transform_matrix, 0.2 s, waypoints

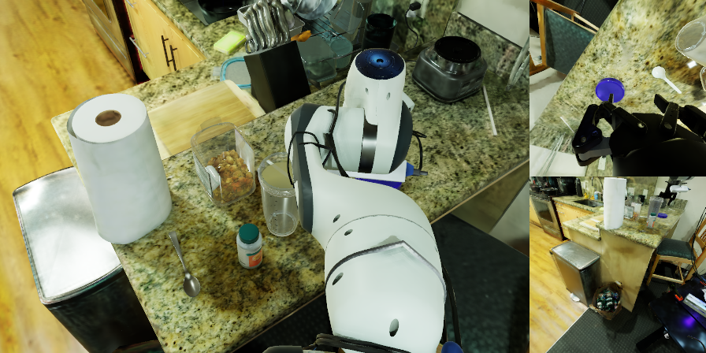R 757 -225 118, 28 -10 -95, 26 97 -3, 88. Camera 155 9 824, 64 -4 -77, -7 -100 -1
matrix: -0.925 0.258 0.280 0.757 0.238 0.966 -0.103 -0.225 -0.297 -0.029 -0.955 0.118; gripper: 0.088

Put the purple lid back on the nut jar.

matrix: -0.904 0.315 0.290 0.750 0.302 0.949 -0.089 -0.246 -0.303 0.007 -0.953 0.085
